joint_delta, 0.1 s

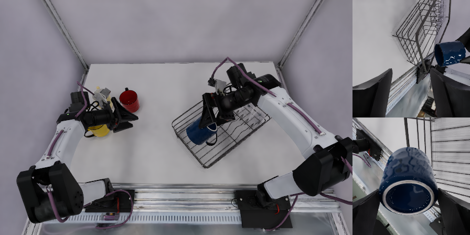R joints 23 87 80 -61 -38 9, 231 -86 224, 3 68 -73, 39 -68 -62, 85. L joints 11 72 48 -34 56 -25, 267 208 186, 45 -76 -47, 6 -50 86, 56. Camera -113 13 858, 50 3 -86, 1 -100 -3

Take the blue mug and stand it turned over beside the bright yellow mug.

R470463425663350630459 L435467408766573266501
